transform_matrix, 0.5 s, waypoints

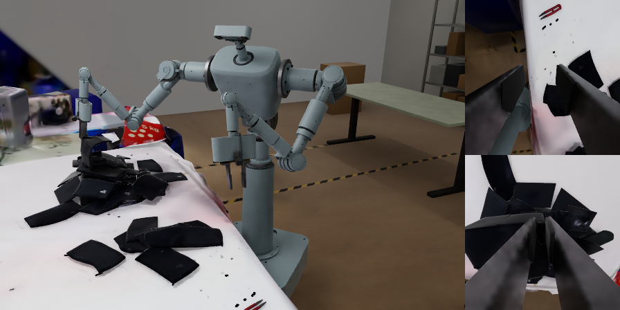R 365 -789 302, 13 -7 -99, -53 -85 -1, 12. L 599 160 311, 18 16 -97, 68 -74 0, 44. Base. Head 0 66. Camera 1819 709 912, -85 -40 -34, -42 91 0
right matrix: 0.838 -0.531 0.127 0.365 -0.526 -0.848 -0.069 -0.789 0.144 -0.009 -0.990 0.302; gripper: 0.012
left matrix: 0.715 0.676 0.177 0.599 0.657 -0.737 0.159 0.160 0.238 0.003 -0.971 0.311; gripper: 0.044
base: 0.000 0.000 0.000
head: 0.002 1.152

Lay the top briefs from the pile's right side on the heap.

right matrix: 0.848 -0.526 0.062 0.339 -0.525 -0.850 -0.038 -0.781 0.073 0.000 -0.997 0.251; gripper: 0.000
left matrix: 0.715 0.676 0.178 0.599 0.657 -0.737 0.158 0.160 0.238 0.004 -0.971 0.311
base: 0.000 0.000 0.001
head: 0.000 1.146
